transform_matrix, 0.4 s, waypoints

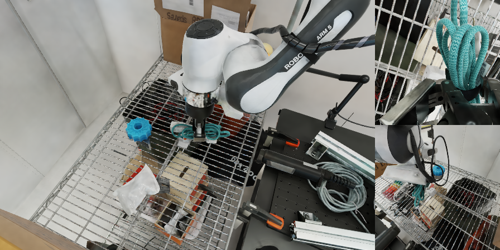R 558 15 100, -1 2 -100, -44 90 3, 34. Camera 411 381 682, 26 -53 -80, -90 -44 0
matrix: -0.899 -0.437 -0.012 0.558 -0.437 0.899 0.024 0.015 0.000 0.027 -1.000 0.100; gripper: 0.034

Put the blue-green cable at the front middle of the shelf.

matrix: -0.836 -0.549 -0.003 0.506 -0.549 0.836 -0.002 0.052 0.004 0.000 -1.000 0.094; gripper: 0.000
